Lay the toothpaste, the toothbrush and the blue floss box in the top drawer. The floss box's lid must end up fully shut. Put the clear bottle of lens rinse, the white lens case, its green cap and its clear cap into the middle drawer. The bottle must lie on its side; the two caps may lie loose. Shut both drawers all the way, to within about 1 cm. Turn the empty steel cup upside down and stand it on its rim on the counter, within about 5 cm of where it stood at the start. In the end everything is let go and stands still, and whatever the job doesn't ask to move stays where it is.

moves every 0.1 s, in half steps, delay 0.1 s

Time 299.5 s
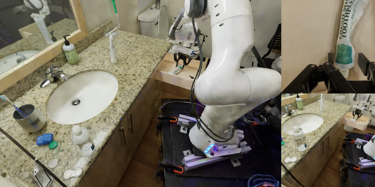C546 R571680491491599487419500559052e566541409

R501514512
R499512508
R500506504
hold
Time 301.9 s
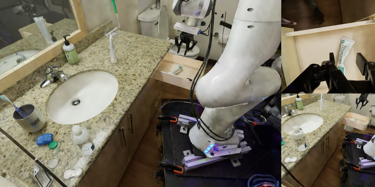C546 R561632465487598485418498557042e568507372

R481402366502504494500
R481404368502504494495
R481406370502504494500
R488436401505504492500
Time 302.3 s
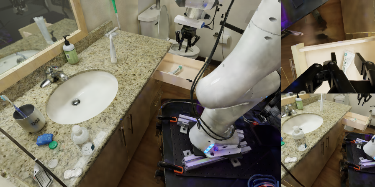C546 R558618450487598484418498557036e572501353

R495466433505506492500
R501492458503506492500
R504508472501506492500
R506512480501504492500
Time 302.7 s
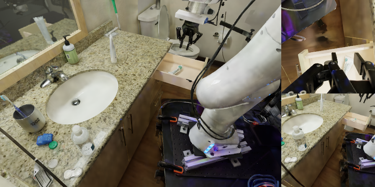C546 R556610441486598486418497557035e575499341

R505510484501504492500
R503506488502504494500
R500502494504502496500
hold
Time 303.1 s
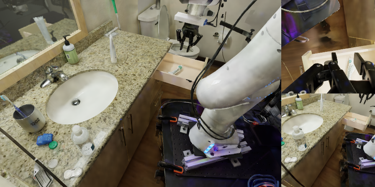C546 R556612439489598485419500558035e575499340

hold
hold
hold
R502500504
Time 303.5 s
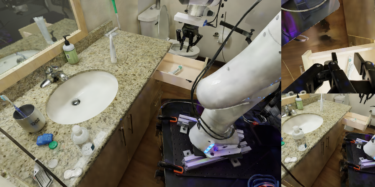C546 R556611439490599487419499558035e576499338

R502502504
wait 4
R489500507498500502500e495500512
R456496518496504504500e490500529
R405490534493506509500e477502554
R335484551489512515500e459506585
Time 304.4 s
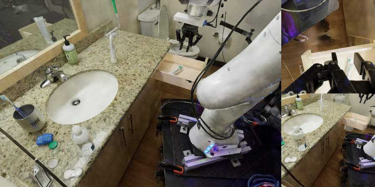C546 R554611439489599487419499559035e575499339

R264482559480514520500e436512613
R199482549472516526500e410522637
R264490535474510518500e424522614
R228494514468510521500e406534621
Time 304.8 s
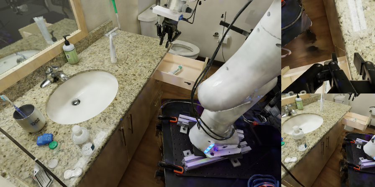C546 R523607445479596484423494564035e569500349

R180492482460510525500e386548619
R243490481464508521500e404542592
R192490442458504521500e376560590
R289496458469502513500e406548567
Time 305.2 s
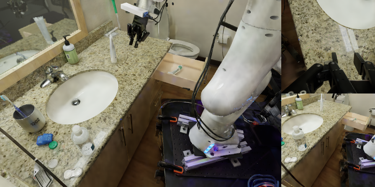C546 R482606441468591472426495567035e556504361

R232490416458502519500e382566563
R185486358446500520500e359584555
R247486381455500516500e384572543
R225492335451494512500e367590533
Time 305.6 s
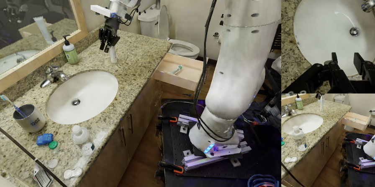C546 R443605426460581456427501568035e542511368

R317494389463496509500e408570526
R294484343451494510500e394586517
R286476300443492507500e385598507
R331476340453492506500e409582507
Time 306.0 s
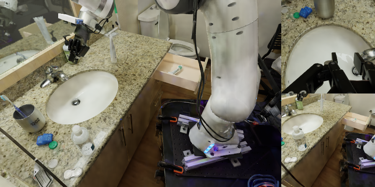C546 R412605401459569441425511565035e526520368

R336482322455490504500e406590496
R358480324454490502500e414590491
R377472335454490502500e425584490
R408476376464492503500e440572495
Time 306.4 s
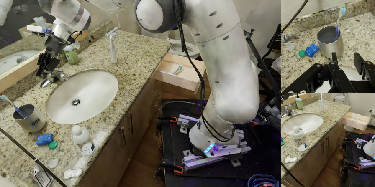C546 R389604372462556426421522558035e514530365

R441480435474496502500e462552503
R468478479482498503500
R484476505484500503500
R491474511486500503500
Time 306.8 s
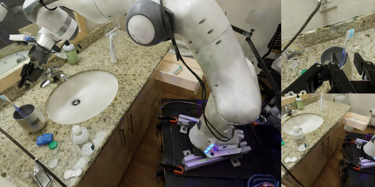C546 R381604359464550421420527553035e508536363

R491476509486500503500
R491478507488500503500
R492486505490500503500
R494492503494500501500
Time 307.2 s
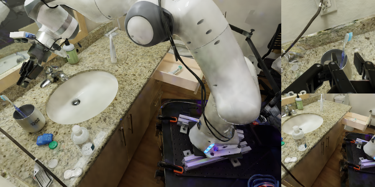C546 R380602360464547419420528552035e508537364

R496496498
R496498496
R499498494
R500498496
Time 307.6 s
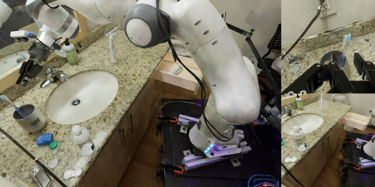C546 R379601361464545418420529552035e507539365

hold
hold
hold
hold
hold
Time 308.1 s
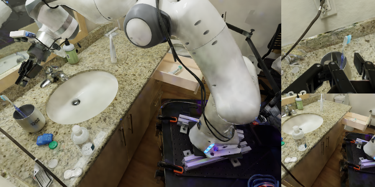C546 R379601360464545418419529552035e507539365

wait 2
R495512488
R488522475
R477540458
R470554447
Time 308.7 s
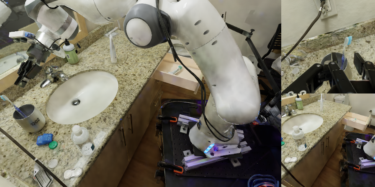C546 R379601359464544418419529551035e507539365

R474550456
R473548458
R475540466
R476532474
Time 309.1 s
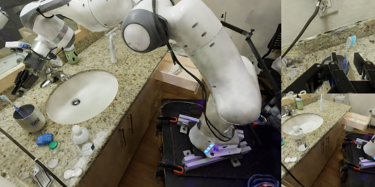C546 R376608352465545418419530551035e505541363

R478530476
R480526478
R480524480
R483518487
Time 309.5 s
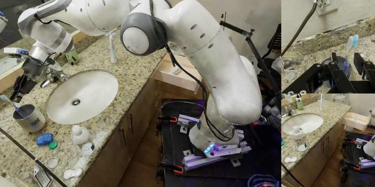C546 R374611348465545418420531551035e503543362

R483518489
R483518489
R483518489501502506500
R481518486501502506500
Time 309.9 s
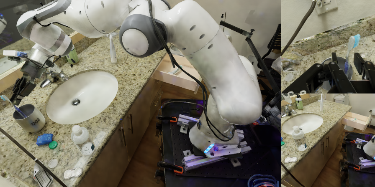C546 R374613347465545418420531551035e503543361

R481520486501500506500
R485516489503500506500
R487514493503500506500
R486510497503500506500
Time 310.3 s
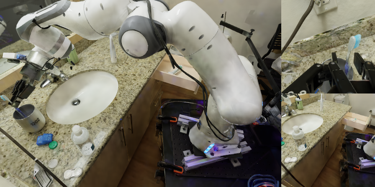C546 R373614345464545418421532552035e502544361

R488508497503500506500
R488508497503500506500
R488508497503500506500
R490508497503498506500
